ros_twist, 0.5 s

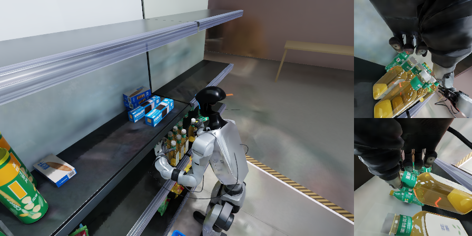R 277 -232 194, 99 -2 -16, 2 100 4, 23, tips 1 -82 142, -2 -119 140, 8 -81 91, 20 -85 88, 33 -89 77. L 252 78 212, -21 -77 -61, 90 -39 19, 62, tips -44 76 112, -36 162 108, -15 99 72, 1 101 74, 16 98 65. Camera -249 661 953, 49 -66 -57, -80 -60 0

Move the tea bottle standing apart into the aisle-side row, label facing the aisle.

right_twist: {linear: {x: 0.008, y: 0.036, z: -0.008}, angular: {x: 0.00, y: 0.01, z: -0.06}}
right_gripper: {position: 0.000}
right_thumb: {thumb_x: 0.000, thumb_y: 0.000, thumb_z: 0.000}
right_index: {index_x: 0.000, index_y: 0.000, index_z: 0.000}
right_middle: {middle_x: 0.000, middle_y: 0.000, middle_z: 0.000}
right_ring: {ring_x: 0.000, ring_y: 0.000, ring_z: 0.000}
right_little: {little_x: 0.000, little_y: 0.000, little_z: 0.000}
left_twist: {linear: {x: 0.000, y: 0.000, z: 0.000}, angular: {x: 0.00, y: 0.00, z: 0.00}}
left_gripper: {position: 0.065}
left_thumb: {thumb_x: 0.000, thumb_y: 0.000, thumb_z: 0.000}
left_index: {index_x: 0.000, index_y: 0.000, index_z: 0.000}
left_middle: {middle_x: 0.000, middle_y: 0.000, middle_z: 0.000}
left_ring: {ring_x: 0.000, ring_y: 0.000, ring_z: 0.000}
left_little: {little_x: 0.000, little_y: 0.000, little_z: 0.000}
